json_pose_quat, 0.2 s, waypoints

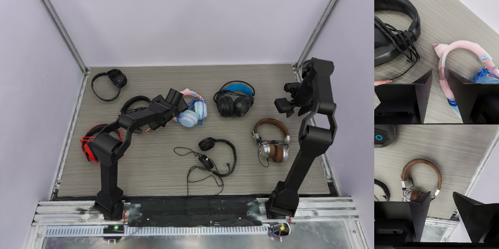R 352 -414 139, -12 0 -99, 16 -99 -2, 45. L 428 113 45, 57 4 -82, 45 -85 27, 31. Camera -171 9 960, 51 2 -86, 0 -100 -2
{"right": {"position": [0.352, -0.414, 0.139], "rotation": [0.006, -0.995, -0.081, 0.057], "gripper": 0.045}, "left": {"position": [0.428, 0.113, 0.045], "rotation": [0.063, 0.916, 0.266, 0.295], "gripper": 0.031}}

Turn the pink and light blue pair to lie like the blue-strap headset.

{"left": {"position": [0.432, 0.113, 0.040], "rotation": [0.063, 0.916, 0.264, 0.295]}}
